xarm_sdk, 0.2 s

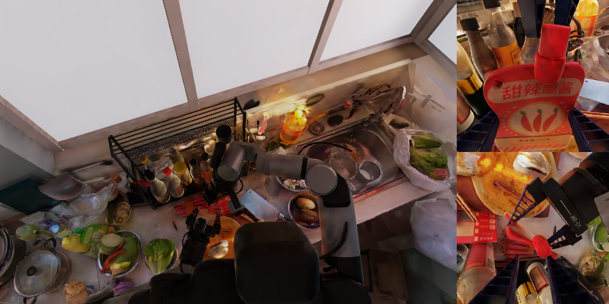R 316 116 242, -26 25 -93, -49 80 35, 35. L 317 139 151, 92 -32 -22, -34 -93 -9, 79. Camera 40 55 1202, 46 -1 -89, -5 -100 -2
right.set_servo_cartesian([316.3, 116.3, 241.8, 159.3, -4.8, -146.8])
right.set_gripper_position(289)
left.set_servo_cartesian([317.4, 138.7, 151.5, -158.3, -76.2, -41.3])
left.set_gripper_position(653)

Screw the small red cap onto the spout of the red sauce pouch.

right.set_servo_cartesian([316.4, 117.7, 242.6, 159.2, -4.4, -146.8])
right.set_gripper_position(296)
left.set_servo_cartesian([316.6, 136.8, 151.8, -158.5, -76.2, -41.4])
left.set_gripper_position(325)
